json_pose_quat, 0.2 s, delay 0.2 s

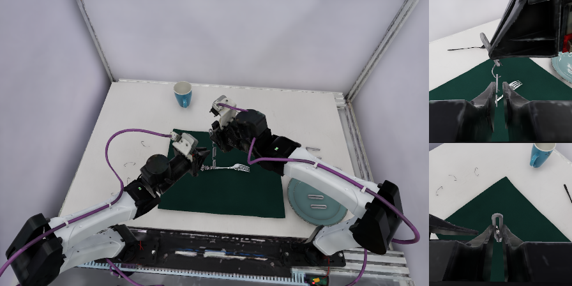R 301 27 264, 62 67 -40, 73 -68 1, 12. L 264 55 230, 75 -66 -5, -66 -75 5, 11. Camera -162 28 930, 55 0 -84, 1 -100 1
{"right": {"position": [0.301, 0.027, 0.264], "rotation": [0.217, -0.766, -0.337, -0.503], "gripper": 0.012}, "left": {"position": [0.264, 0.055, 0.230], "rotation": [0.261, 0.684, -0.239, 0.638], "gripper": 0.011}}

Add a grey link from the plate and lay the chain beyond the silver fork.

{"right": {"position": [0.300, 0.027, 0.264], "rotation": [0.218, -0.765, -0.337, -0.503], "gripper": 0.005}, "left": {"position": [0.270, 0.100, 0.204], "rotation": [0.209, 0.816, -0.115, 0.527], "gripper": 0.010}}
